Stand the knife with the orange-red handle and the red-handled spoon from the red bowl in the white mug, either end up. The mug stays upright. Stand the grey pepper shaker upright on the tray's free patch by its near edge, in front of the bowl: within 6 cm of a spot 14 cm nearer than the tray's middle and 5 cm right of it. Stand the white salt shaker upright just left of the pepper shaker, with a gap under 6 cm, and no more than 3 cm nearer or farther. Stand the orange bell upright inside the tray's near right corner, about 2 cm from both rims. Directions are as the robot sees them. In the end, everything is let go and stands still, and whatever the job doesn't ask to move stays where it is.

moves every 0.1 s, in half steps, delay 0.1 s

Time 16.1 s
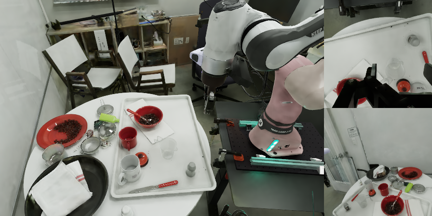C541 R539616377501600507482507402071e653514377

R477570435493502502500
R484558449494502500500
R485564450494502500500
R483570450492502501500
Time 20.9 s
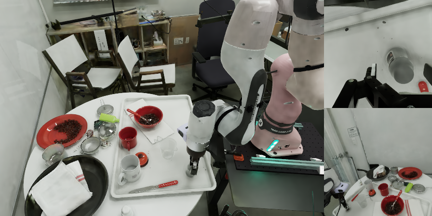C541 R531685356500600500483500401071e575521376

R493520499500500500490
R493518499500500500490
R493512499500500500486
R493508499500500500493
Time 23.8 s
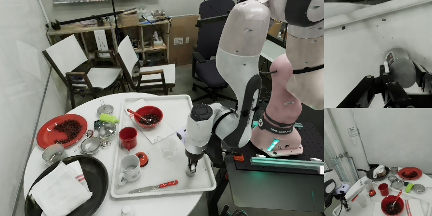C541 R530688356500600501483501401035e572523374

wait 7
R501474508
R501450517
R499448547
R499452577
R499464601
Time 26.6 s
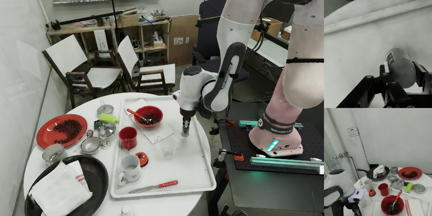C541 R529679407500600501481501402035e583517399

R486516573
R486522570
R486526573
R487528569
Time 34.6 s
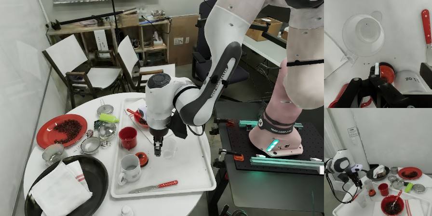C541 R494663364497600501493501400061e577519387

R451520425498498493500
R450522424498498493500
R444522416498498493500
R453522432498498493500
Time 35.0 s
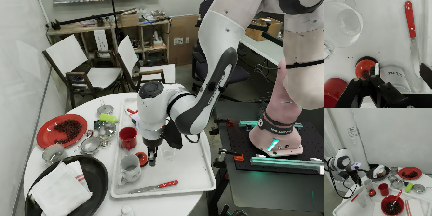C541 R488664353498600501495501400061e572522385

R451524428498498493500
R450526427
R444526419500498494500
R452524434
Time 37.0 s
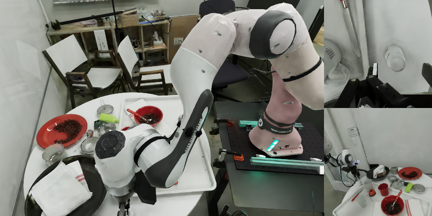C541 R468672313499600500501500400066e553545369

R491536495
R491532498
R493528499
R493524502
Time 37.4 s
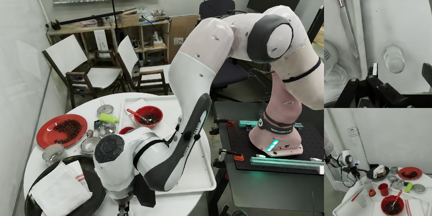C541 R467674312499600500501500400066e552546368

R493522502
R493522502
R495522503
R496522502
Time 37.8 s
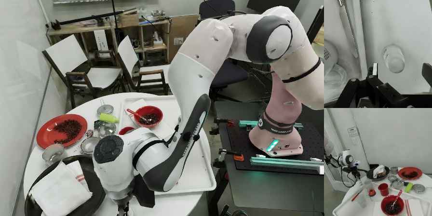C541 R467675312499600500501500400066e551547368

R497516500
R497508500
hold
R501496498
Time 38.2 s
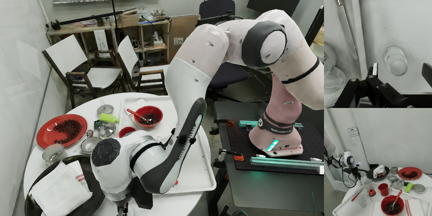C541 R466678313501600500500500400066e550550368

R503494500
R504494498
R504496501
R504496501
R504496501
R504496501
R504496501
R504496501
R504496501
R504496501
R504496501
R504498501
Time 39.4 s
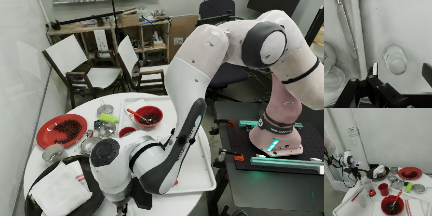C541 R466677312501600500500500400066e550550368

R504498501
R504500501
hold
hold
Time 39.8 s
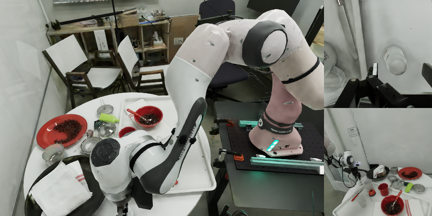C541 R466677312501600500500500400066e550549368

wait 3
R492512501
R486524501
R482538500
R479548500
R477550499
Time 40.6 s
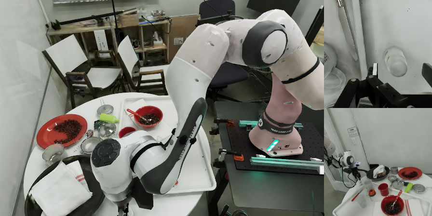C541 R467678313502600501500501400066e550550368

R474550496
R473546495
R471544493498498506500
R473538492498498506500
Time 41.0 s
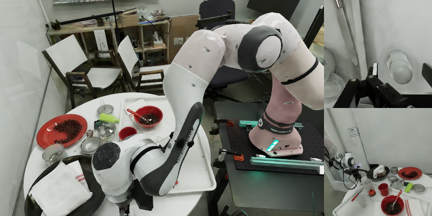C541 R467683313503600501500501400066e549552368

R473538492498498506500
R474536493
R474534493500498506494
R474532493500498506494
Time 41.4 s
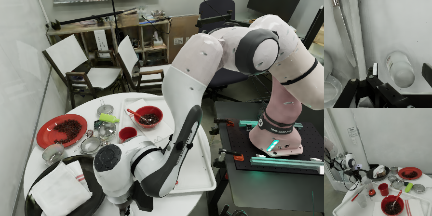C541 R467685313502600500500500400065e548554368

R475528492500500506490
R475524492500500506494
R475522492
R475520492
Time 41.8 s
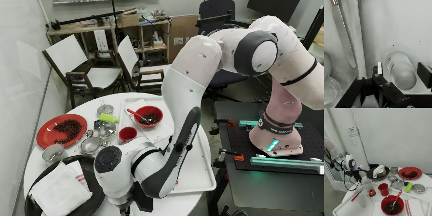C541 R467686314502600500500500400054e547555367

R475520492
R480518493
R487514494
R491508498
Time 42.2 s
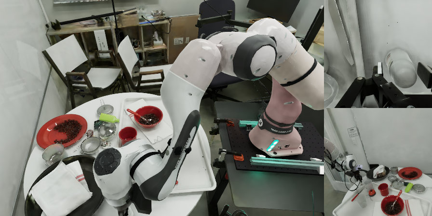C541 R465688313500600500500500400054e547557366

R496502499
hold
R502496501500500500494
R503496503500500500494
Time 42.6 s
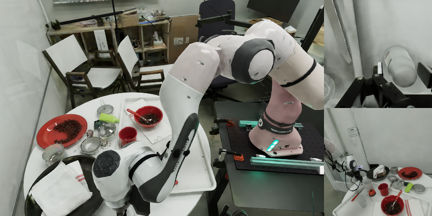C541 R463689312500600500500500400053e546559366

R506496502
R506496502
R506496502
R506496502
R506496502
R506496502
R506496502
R506496502
R504496501498500499460
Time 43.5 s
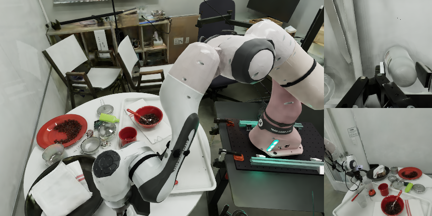C541 R464689312500600500500500400048e546559366

R503496503498500499460
R502496501498500499460
R502498501498500499463
R502498501498500499463
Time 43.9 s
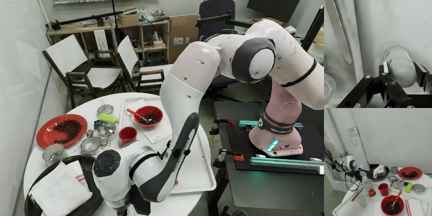C541 R464689313500600500500500400037e546558366

R501500498498500499463
hold
R501500496
R501500496
hold
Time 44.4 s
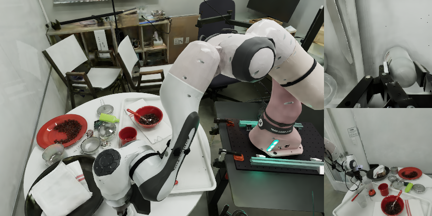C541 R464689313500600500500500400037e546558366

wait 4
R500470500
R500440500
R508396509
R519360524
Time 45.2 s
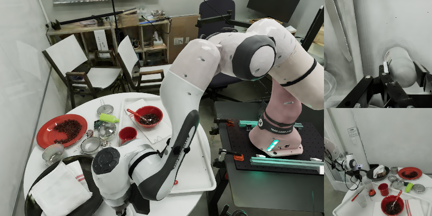C541 R463686312499600499500499400037e547555367

R543356557504500498490
R564362585504502498490
R577404600504506498490
R583440605503510497490
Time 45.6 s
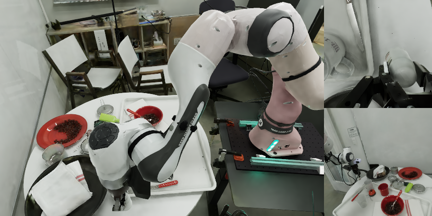C541 R466667317499600499498499400037e554543372

R580466600503514497490
R561482570500510500490
R555488564499510502490
R551488563500508503490
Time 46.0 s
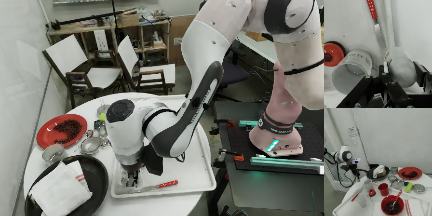C541 R476662332502600500492501400037e562531377

R553488573499510504490
R541486560499508504490
R541484563499508504490
R543482567499508504490
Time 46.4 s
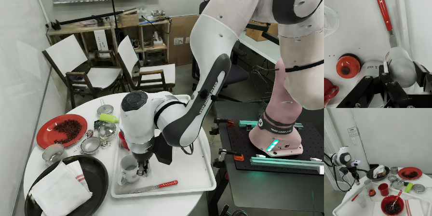C541 R483662342502600500487501401037e568526381

R547482573499508504490
R537482561499506504490
R537482564500506506490
R535482566500506506490
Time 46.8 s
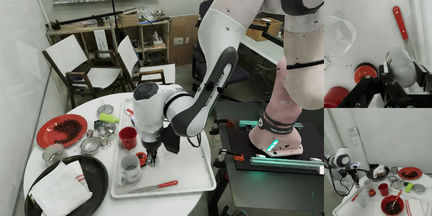C541 R491662352503600500482501402037e573522383

R540484573500508506490
R531484562499506507490
R531482565499506507490
R534482567499506507490
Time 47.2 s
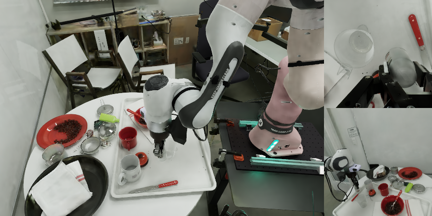C541 R498662362503600500478501402037e579518385

R537480576500508506490
R527480563500506506490
R527480563500506506490
R527480566500506506490
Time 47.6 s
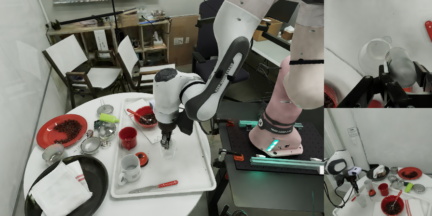C541 R505662372503600500474501404037e584515387

R533482574499506507490
R522482562499504507490
R525480565501506508490
R527480566502506507490
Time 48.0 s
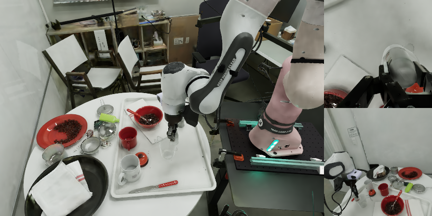C541 R512662382503600499469500405037e589513388

R532480576502508507490
R521480564502506507490
R521484567502508507490
R523490568502510507490
